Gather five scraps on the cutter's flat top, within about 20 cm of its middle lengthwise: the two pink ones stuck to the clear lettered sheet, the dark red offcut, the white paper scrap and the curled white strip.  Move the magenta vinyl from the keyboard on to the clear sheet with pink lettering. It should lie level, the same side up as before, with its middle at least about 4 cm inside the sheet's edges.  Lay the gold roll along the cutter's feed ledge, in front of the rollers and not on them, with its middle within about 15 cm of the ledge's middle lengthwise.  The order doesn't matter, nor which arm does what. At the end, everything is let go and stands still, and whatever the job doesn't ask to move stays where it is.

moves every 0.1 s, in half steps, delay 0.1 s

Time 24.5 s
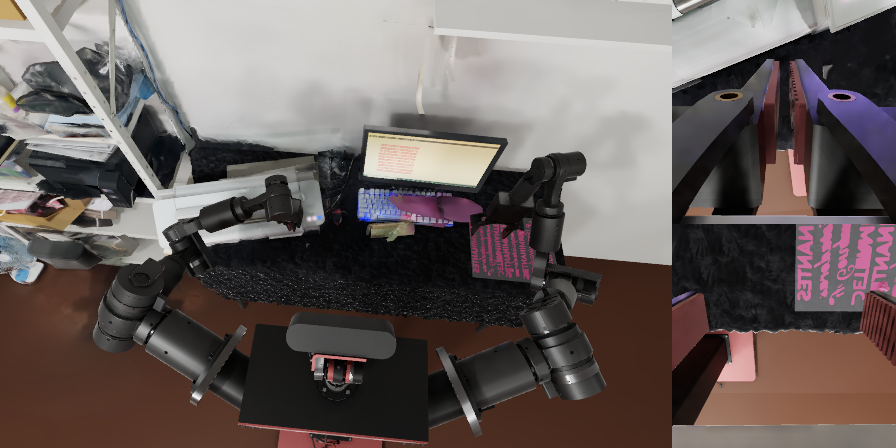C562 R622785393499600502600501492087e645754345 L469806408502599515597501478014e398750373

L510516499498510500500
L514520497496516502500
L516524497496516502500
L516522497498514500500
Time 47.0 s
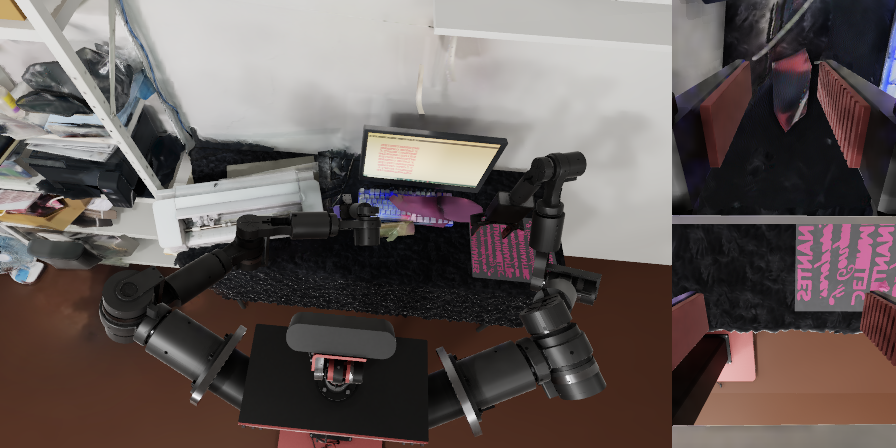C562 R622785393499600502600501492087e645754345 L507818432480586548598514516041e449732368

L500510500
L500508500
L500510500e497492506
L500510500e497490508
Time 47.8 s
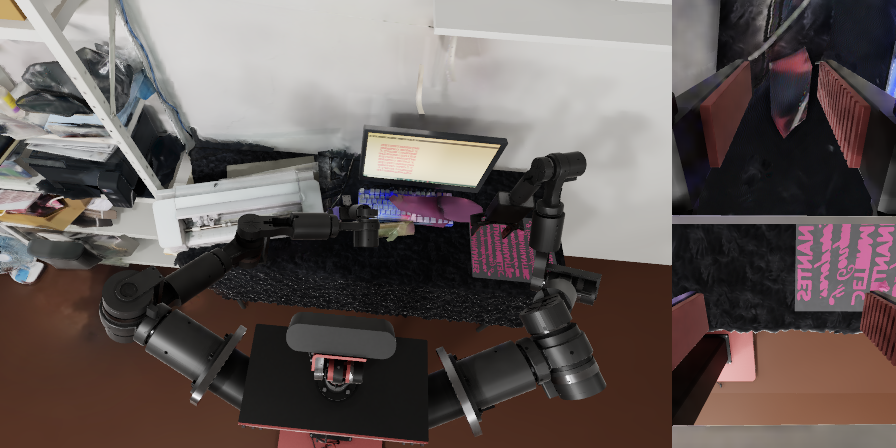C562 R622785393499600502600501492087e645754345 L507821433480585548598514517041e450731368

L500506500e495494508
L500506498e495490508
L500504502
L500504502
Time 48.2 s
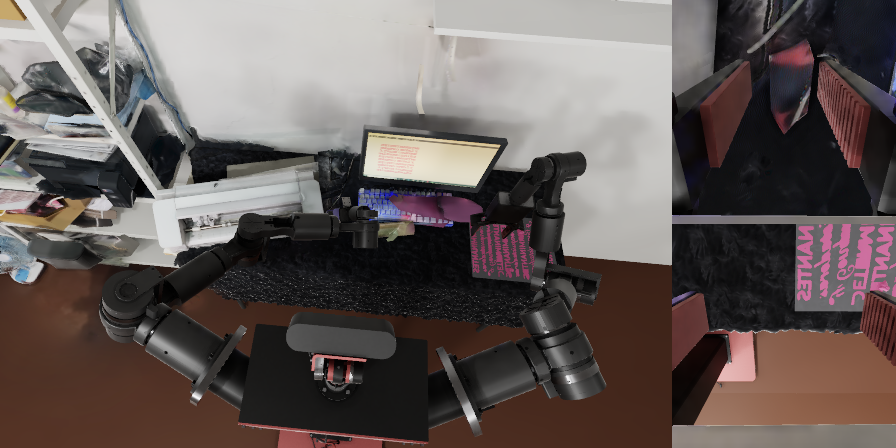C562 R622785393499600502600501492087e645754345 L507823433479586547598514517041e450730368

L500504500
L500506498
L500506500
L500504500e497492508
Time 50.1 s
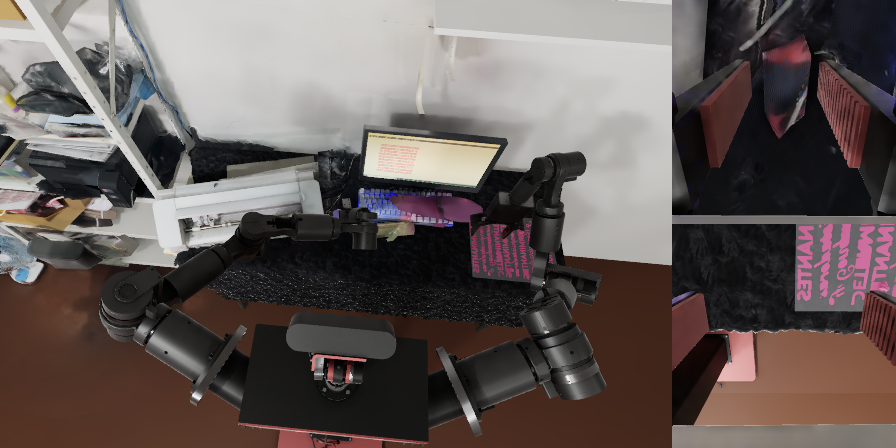C562 R622785393499600502600501492087e645754345 L507827433480586548598514516041e451728368

L500504502
hold
L500504500
L500506500
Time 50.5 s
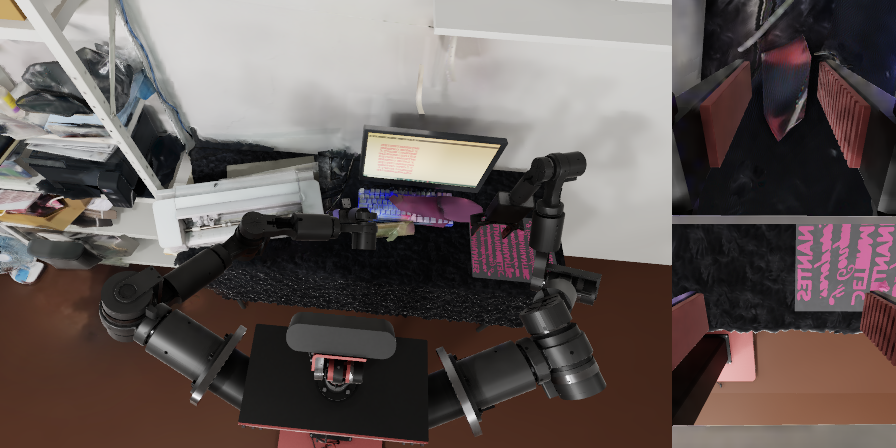C562 R622785393499600502600501492087e645754345 L507827434480586548598514516041e451728368

L500506500
L500504500e499492506
L500504502e499490508
L500502504
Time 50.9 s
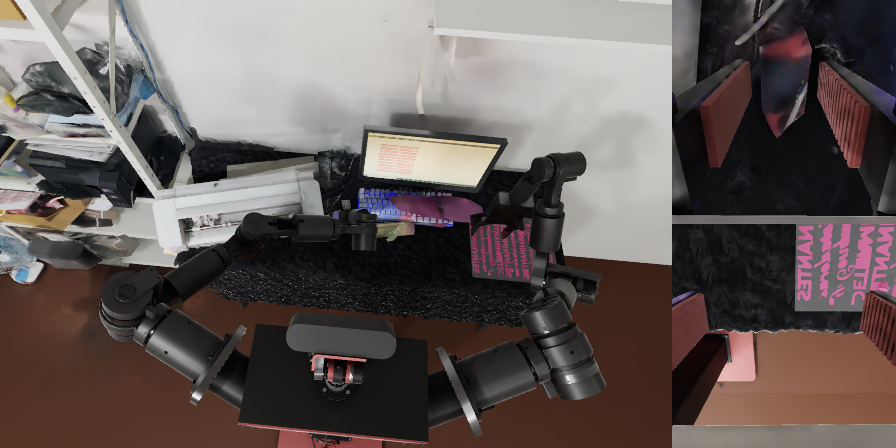C562 R622785393499600502600501492087e645754345 L507829433480586547598514516041e452728367

L500502504
L500502502
L498504502e495496506
L498504502
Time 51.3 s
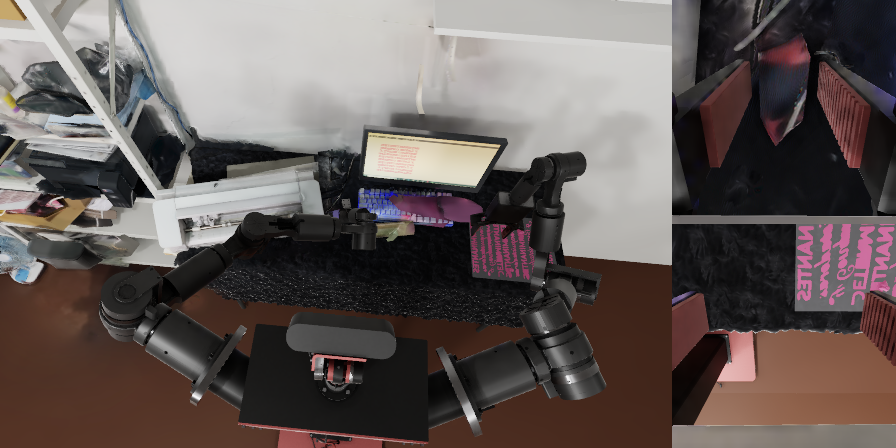C562 R622785393499600502600501492087e645754345 L507829434480586548598514516041e452727367

L498502504
L498504502
L500504502
L500504502
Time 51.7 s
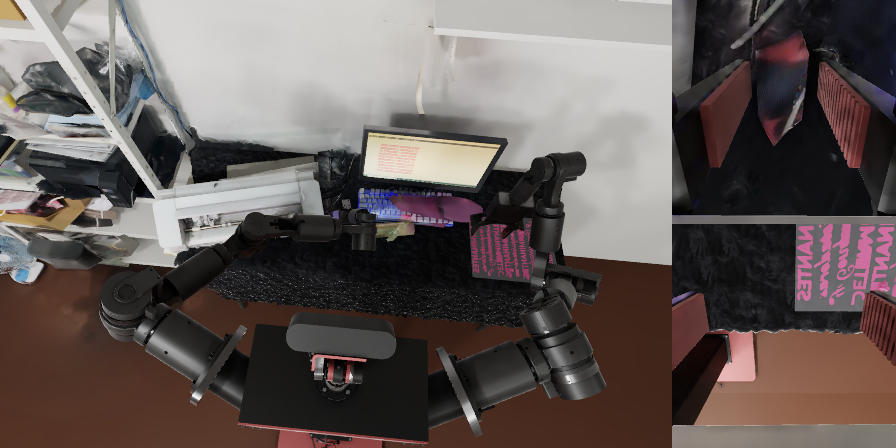C562 R622785393499600502600501492087e645754345 L507830435480586548598514516041e453727367

L498504502e497496506
L498506502e497494506
L498504504
L500502504
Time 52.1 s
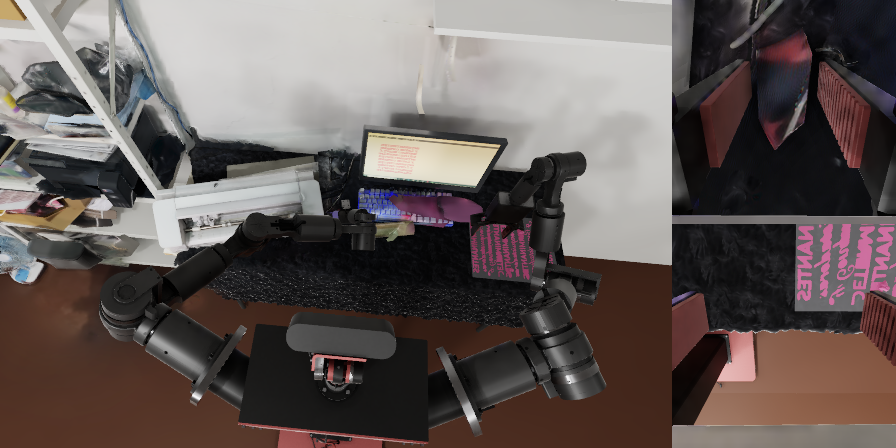C562 R622785393499600502600501492087e645754345 L507831435480586548598514516041e453727367

L498502502
L498504502e495498506
L500504502
L498504504
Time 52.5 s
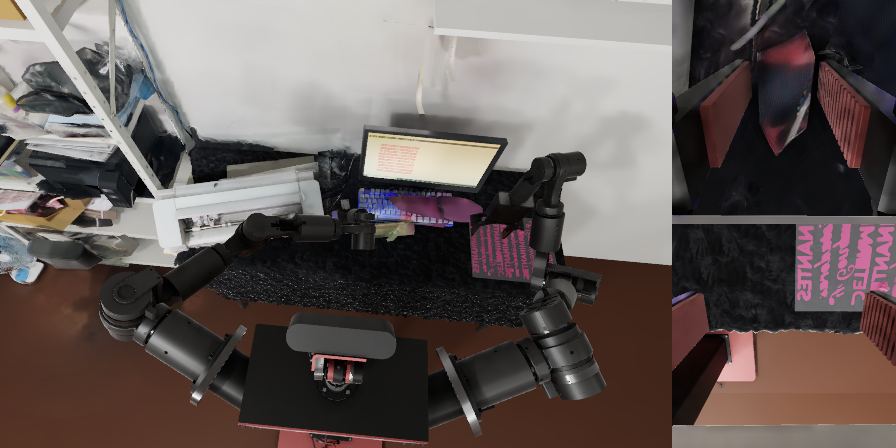C562 R622785393499600502600501492087e645754345 L506832436480586548598514516041e453727367

L498504504
L500504502
L500504502e496496504
L498504500e497496506
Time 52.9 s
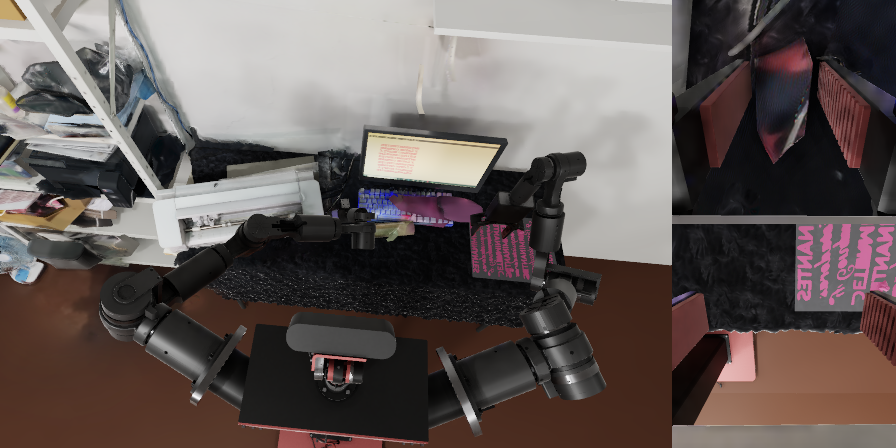C562 R622785393499600502600501492087e645754345 L506832436480586548598514516041e454727366

L500500500
L500500500
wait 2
L500500500500500500495
L500500500500500500495
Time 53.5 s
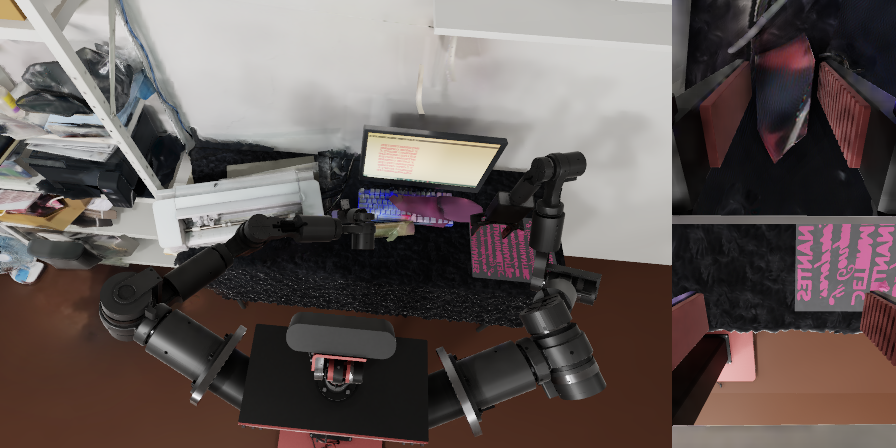C562 R622785393499600502600501492087e645754345 L506833436480586548598514516041e454727366

L498500500500500500495
L498500502500500500495
L500500502500500500495
L500500500500500500495
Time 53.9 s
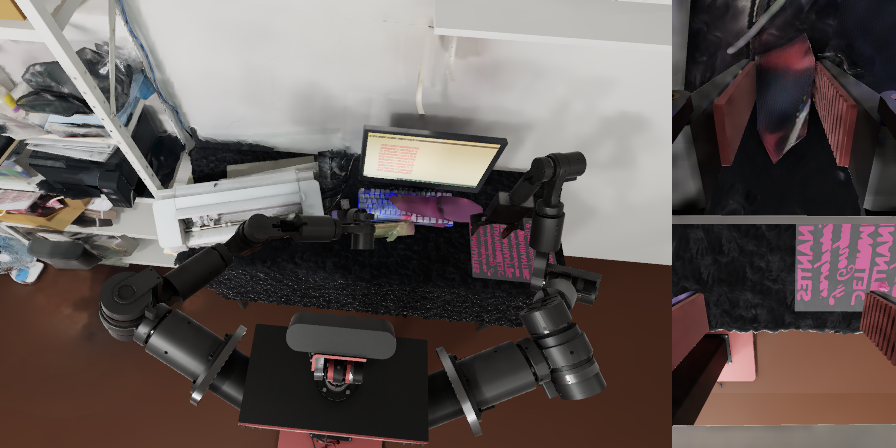C562 R622785393499600502600501492087e645754345 L506833436480586548598514516033e454727366

L500500498500500500495
L500500500500500500495
L500500500500500500495
L500500500500500500495
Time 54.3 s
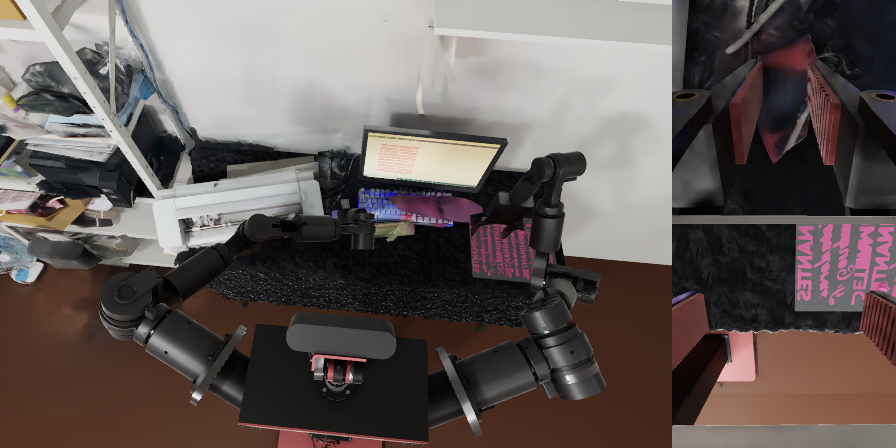C562 R622785393499600502600501492087e645754345 L506833436480586548598514516025e454727366

L500500500500500500495
L500500500500500500495
L500500500500500500508
hold
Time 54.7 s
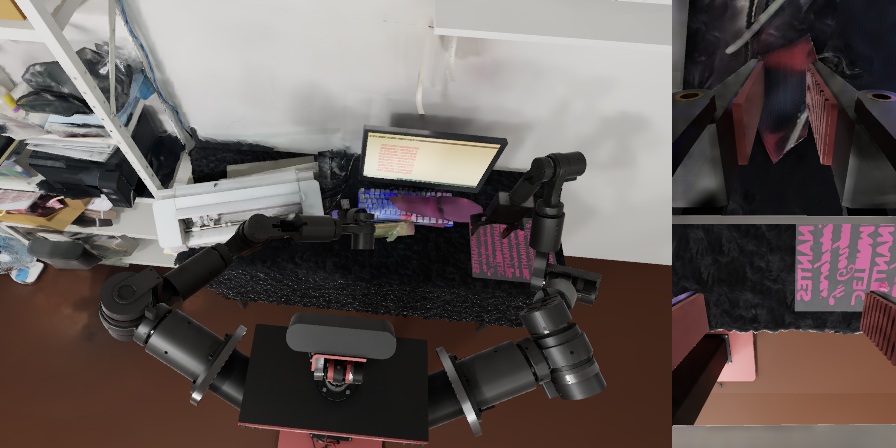C562 R622785393499600502600501492087e645754345 L506833436480586548598514516024e454726366

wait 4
L502496498
L502492496
L501490494
L502490496
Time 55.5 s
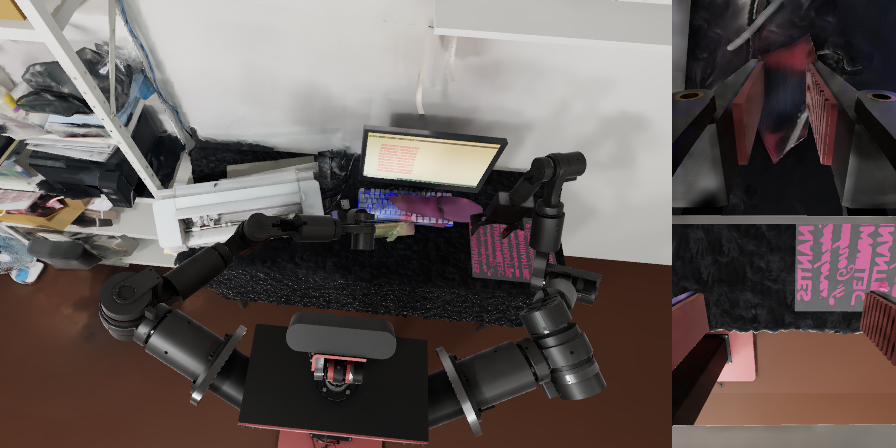C562 R622785393499600502600501492087e645754345 L506832436480586547598514516024e454726367

L502494498
hold
hold
hold
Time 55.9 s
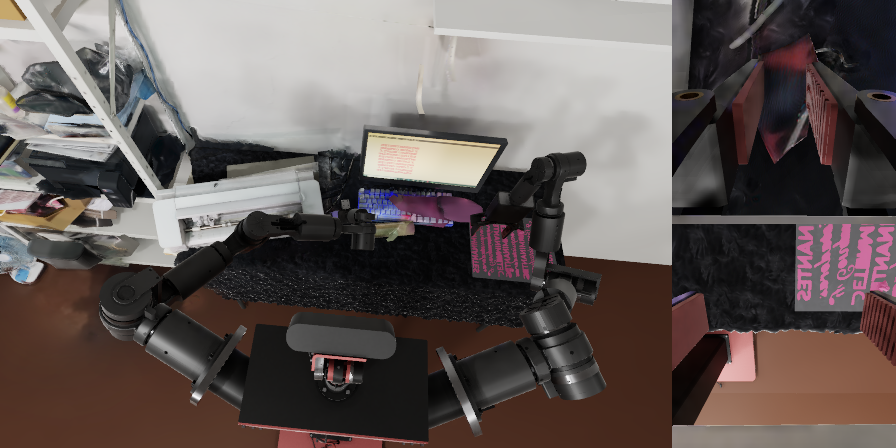C562 R622785393499600502600501492087e645754345 L507831435480586547598514516024e453725368

L503486494
L507472485
L509468483
L507470485
L503482494
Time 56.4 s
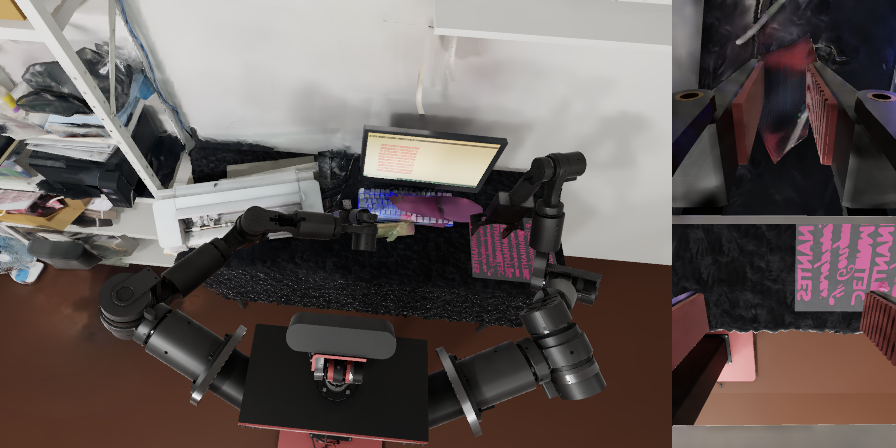C562 R622785393499600502600501492087e645754345 L508826432480586547598514516024e453722370

L502494500
hold
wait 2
L492474503500508500500
L487448507500516500500
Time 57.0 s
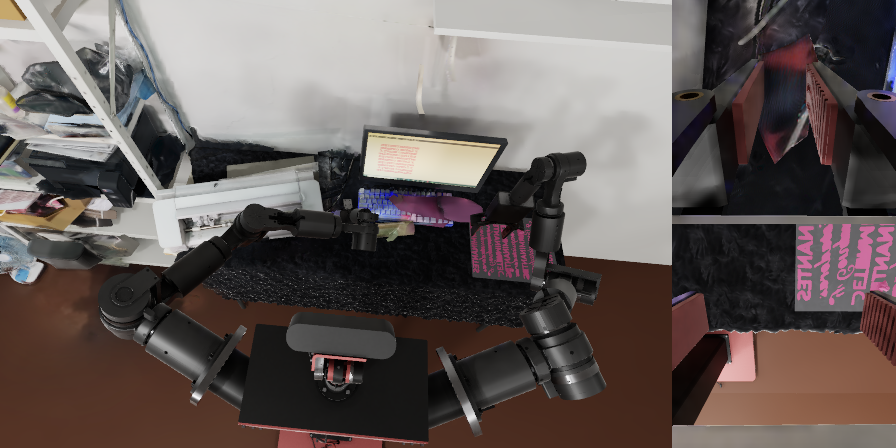C562 R622785393499600502600501492087e645754345 L508824431481586548598514515024e451720372

L477418518500524500500
L474398520500530500500
L468390523502530500500
L466392521502528498500
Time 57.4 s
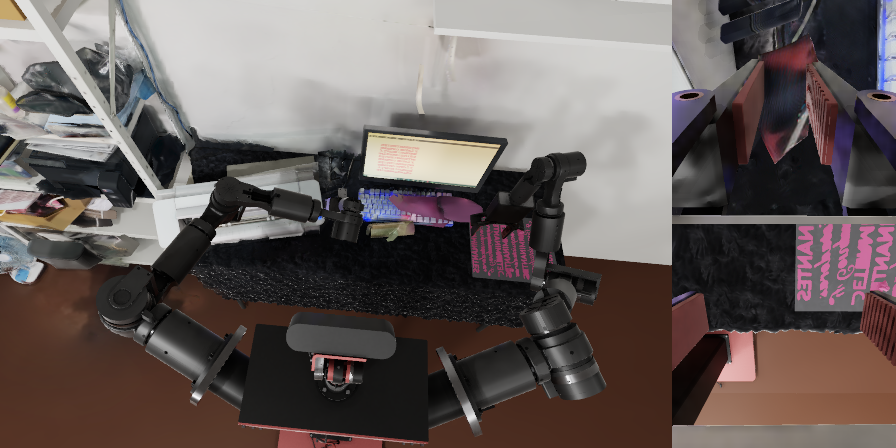C562 R622785393499600502600501492087e645754345 L504807434490586550599514496024e435709383

L458396522500530498500
L452398524500532498500
L444408525500534498500e377468521
L438418525502534498500e372476509
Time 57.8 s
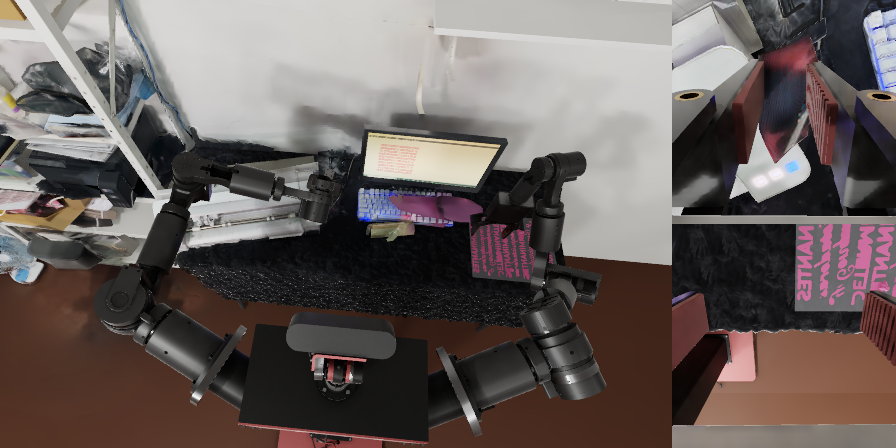C562 R622785393499600502600501492087e645754345 L494782438505586551593515467024e411697391

L449450518500522498500
L465476513500512498500
L474484506500510500500
L474486506500510500500
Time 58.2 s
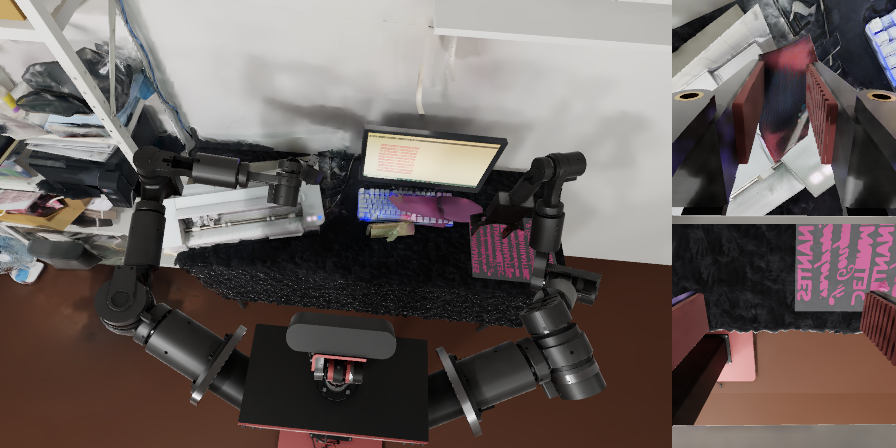C562 R622785393499600502600501492087e645754345 L486775441512585551588514455024e395694392

L477486508500512498500
L474486506500512500500
L482490504500506500500
L480496506500506500500
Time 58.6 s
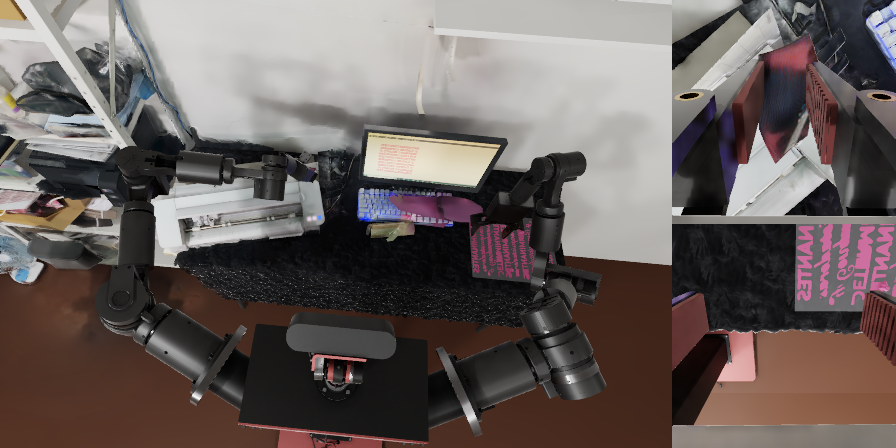C562 R622785393499600502600501492087e645754345 L481772443516585550584515448024e387693390

L474498506500510500500
L470496507500510498500
L470496507500512498500
L470496507498512500500
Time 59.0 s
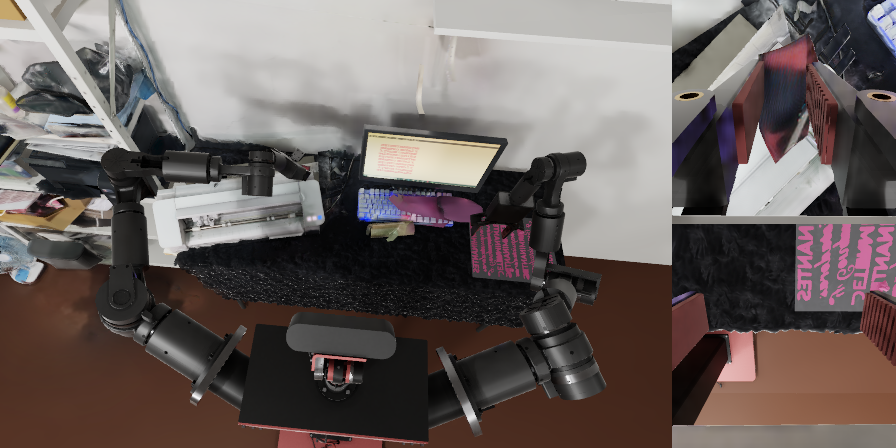C562 R622785393499600502600501492087e645754345 L477771443520585548580515441024e379693389

L470496507498510500500e461510487
L480498506e473514492
L480504504500504500500
L476506504500508500500
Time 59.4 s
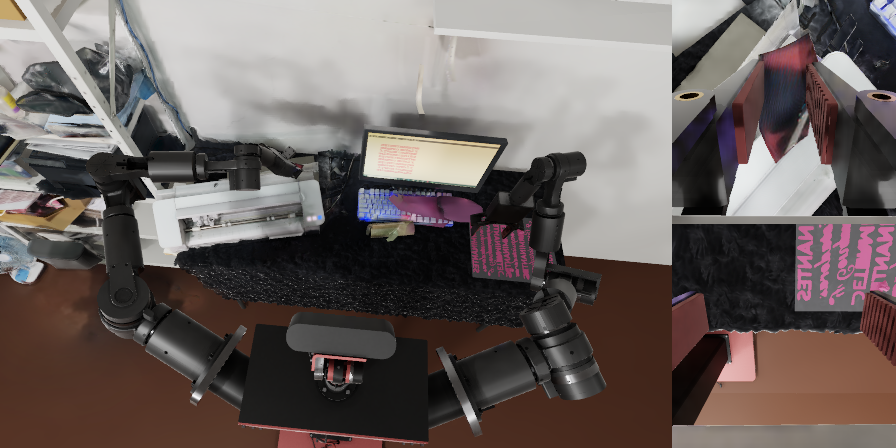C562 R622785393499600502600501492087e645754345 L472771444523586546575514436024e372694386

L470506507500508498500
L470504507500506500500
L470504505500506500500
L472504504500508500500
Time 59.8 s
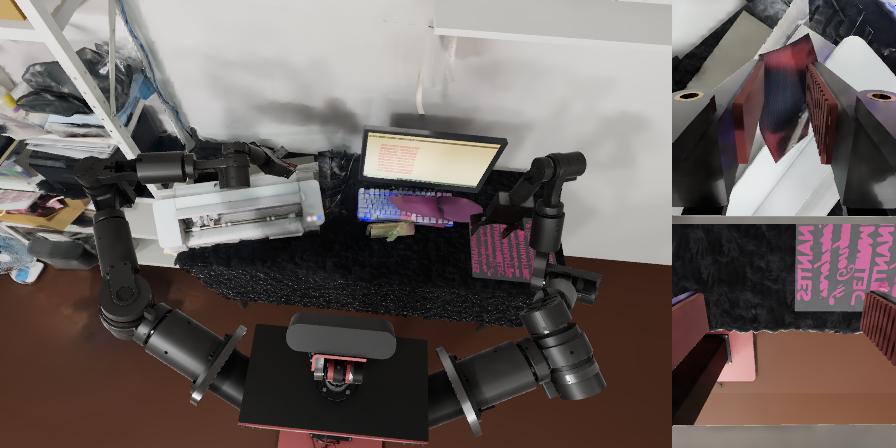C562 R622785393499600502600501492087e645754345 L466772446526585545571515431024e365694383

L468506505500508500500
L478504504
L478506504498504498500e479512488
L474506504500506500500e475514484
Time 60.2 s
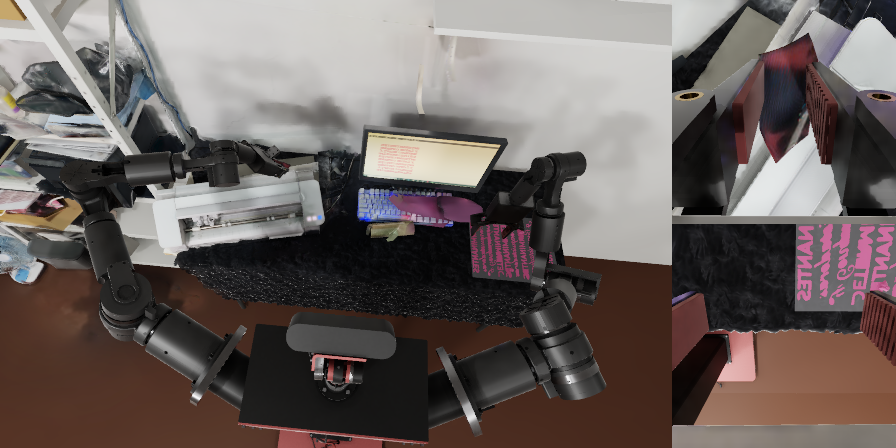C562 R622785393499600502600501492087e645754345 L461772446528585544567515427024e359694380

L472510502500504500500
L472508504500506500500
L470508505498506500500
L470508505498506500500
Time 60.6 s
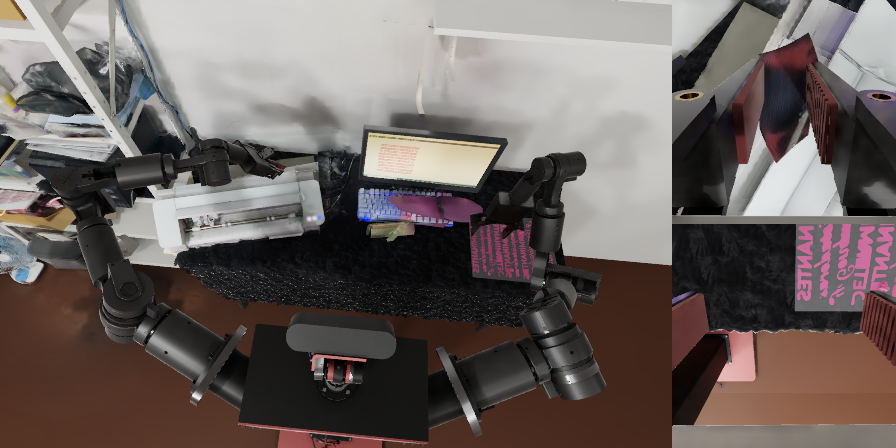C562 R622785393499600502600501492087e645754345 L456774446530586542563515424024e354695377

L470506507500506498500
L472506504500506498500
L472508504500506500500
L472510502500506500500
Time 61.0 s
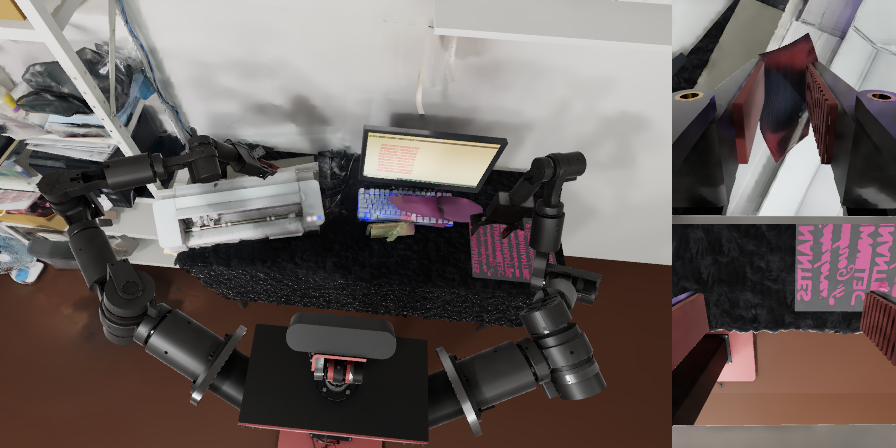C562 R622785393499600502600501492087e645754345 L451775447533586540558515420024e349694373

L472510502498506500500
L472508502498508500500
L472508504500508498500
L470510505500506498500e480506482
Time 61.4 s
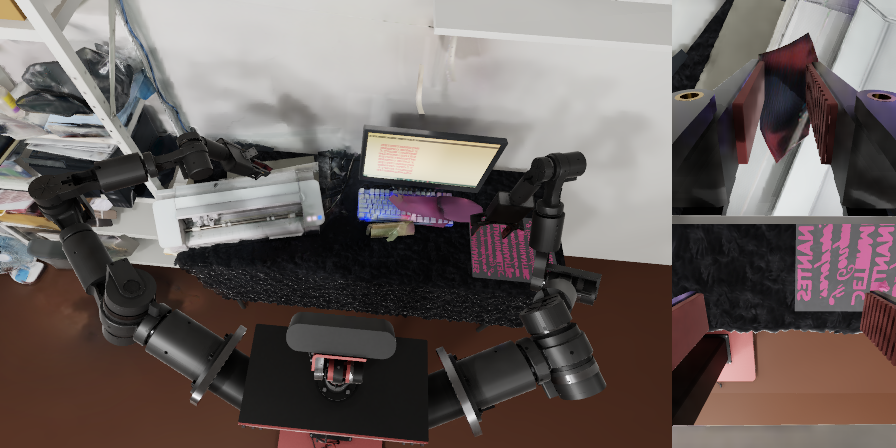C562 R622785393499600502600501492087e645754345 L445777448536586537552515416024e346694370

L470510503500506500500e483508483
L474510500498506500500
L474510500498508500500
L472510502500510500500
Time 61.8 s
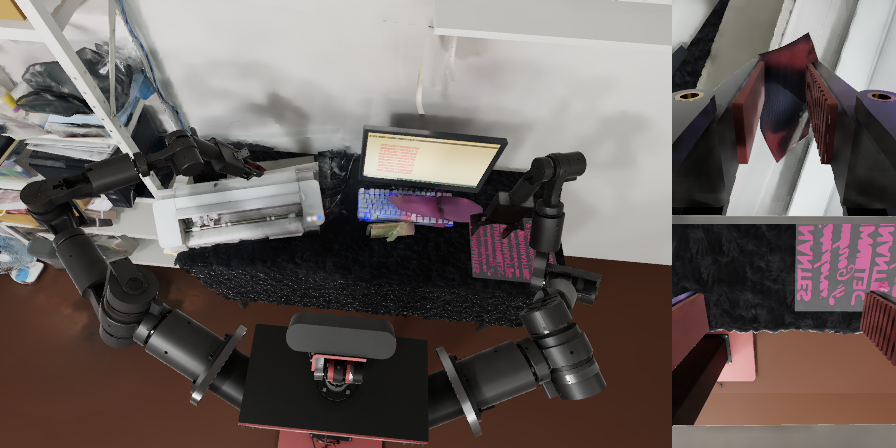C562 R622785393499600502600501492087e645754345 L440779448538586535547515413024e342694367

L472512500500508500500
L472514500500508498500
L474514500498510498500
L472514500498508500500
